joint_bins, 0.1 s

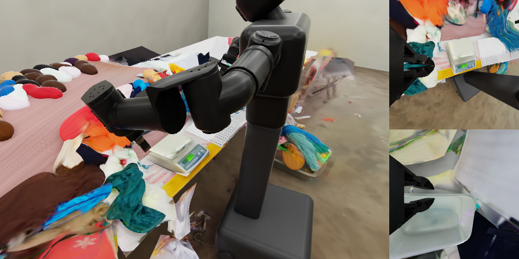R joints 104 -103 -70 -75 -80 31 3, 414 -619 46, 37 -15 -92, 11 -97 20, 26. L joints 78 90 64 -98 16 -23 -77, 322 389 212, -14 -39 -91, -90 43 -4, 0. Camera -113 920 736, 35 -75 -56, -91 -42 0

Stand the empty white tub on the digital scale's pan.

128 128 128 128 128 128 128 0 128 128 128 128 128 128 128 0
